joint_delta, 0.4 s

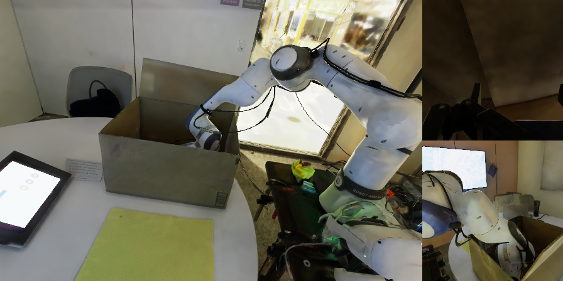R joints -46 70 27 -94 90 116 -66, 698 -39 120, 70 71 0, 9 -10 99, 86. Camera 467 527 628, 1 -86 -52, -98 -10 15

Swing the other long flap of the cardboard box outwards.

R513483503476525532537499
